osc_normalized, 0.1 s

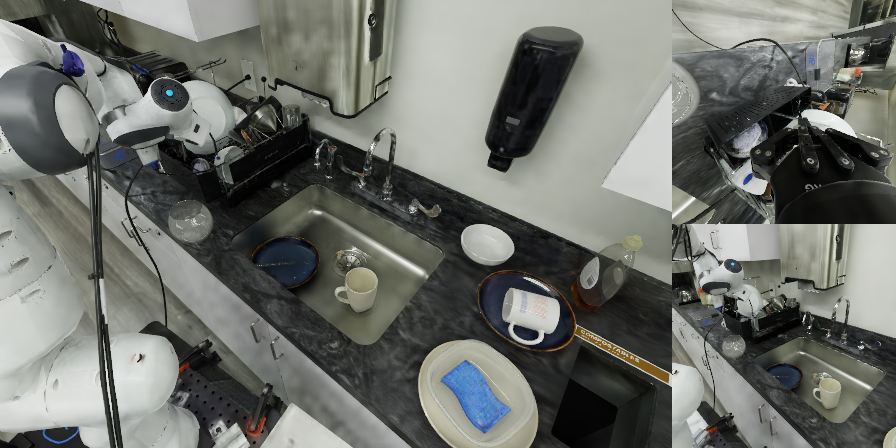R 520 480 224, 29 68 -67, 25 62 74, 3. Camera 35 -391 744, 60 38 -70, 54 -84 0

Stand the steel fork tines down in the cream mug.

[-0.022, -0.099, 0.081, 0.000, 0.000, 0.000, 0.99]
